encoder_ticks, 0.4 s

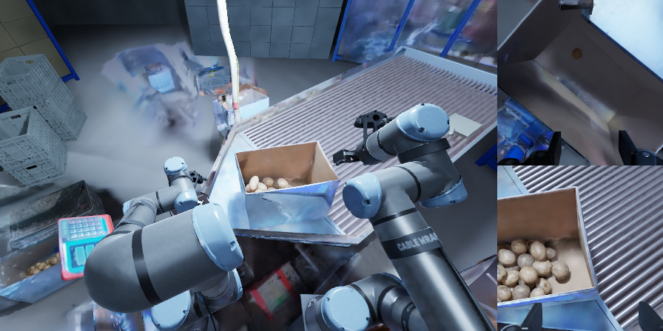R joints -71 -54 -111 -78 83 15, 377 -302 450, 47 2 -88, 2 -100 -1, 88. L joints -64 -85 -134 -51 90 40, 391 292 103, 0 0 -100, -26 -97 0, 57. Camera -114 15 973, 67 2 -74, 2 -100 -1
1236,1435,785,1166,2988,2218,88,1320,1078,525,1470,3074,2508,57

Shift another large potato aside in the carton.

1236,1435,785,1166,2988,2218,88,1312,1119,561,1393,3074,2500,57
